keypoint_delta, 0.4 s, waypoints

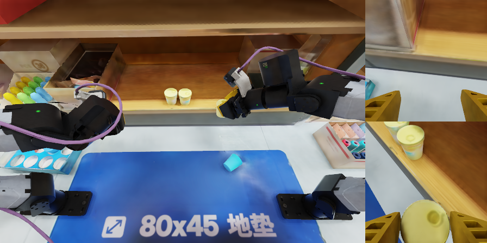R 134 367 354, -62 62 48, 61 1 79, 47. L -253 403 317, -10 62 78, 99 -2 14, 60. Camera 555, -1 80 60, 100 1 0

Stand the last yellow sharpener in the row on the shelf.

R494489502524486548471484478 L465504485422488517433487456
